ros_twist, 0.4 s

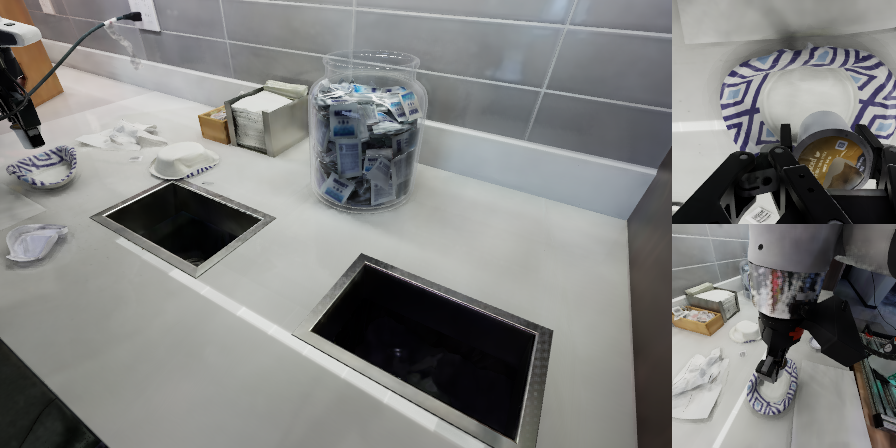R 432 286 92, 0 0 -100, 0 100 0, 49. Camera 233 -598 389, 66 45 -60, 58 -82 1

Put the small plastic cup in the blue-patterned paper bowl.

twist: {linear: {x: 0.001, y: -0.001, z: -0.002}, angular: {x: 0.00, y: 0.00, z: 0.00}}
gripper: {position: 0.049}
